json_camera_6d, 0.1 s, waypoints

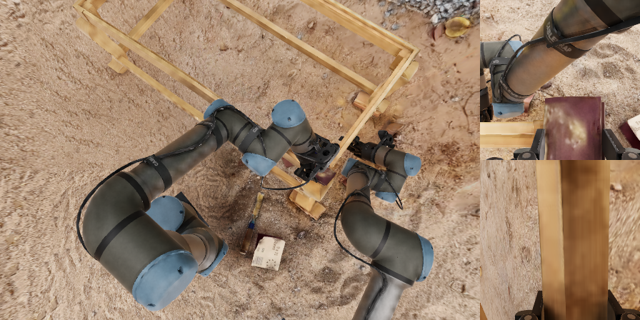R 441 -73 1518, -57 -31 76, 53 56 63, 53. L 246 36 1102, 44 50 75, -63 76 -15, 56. Camera 1554, 0 -29 -96
{"right": {"position": [0.441, -0.073, 1.518], "rotation": [0.626, -0.765, 0.155, 0.534, 0.565, 0.629], "gripper": 0.053}, "left": {"position": [0.246, 0.036, 1.102], "rotation": [0.645, 0.404, -0.649, -0.628, 0.764, -0.149], "gripper": 0.056}}

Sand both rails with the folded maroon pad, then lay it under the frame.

{"right": {"position": [0.440, -0.073, 1.518], "rotation": [0.625, -0.765, 0.156, 0.534, 0.564, 0.630], "gripper": 0.012}, "left": {"position": [0.248, 0.040, 1.115], "rotation": [0.644, 0.402, -0.651, -0.629, 0.763, -0.150], "gripper": 0.015}}
